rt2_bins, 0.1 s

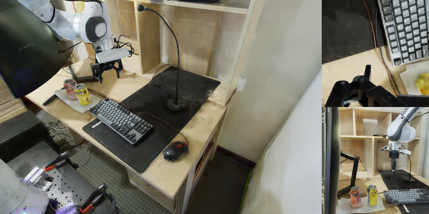R 544 175 175, -2 2 -100, -94 34 3, 88. Camera 99 -469 627, 61 45 -65, 59 -81 -1

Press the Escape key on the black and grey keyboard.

0 128 128 128 128 128 128 1
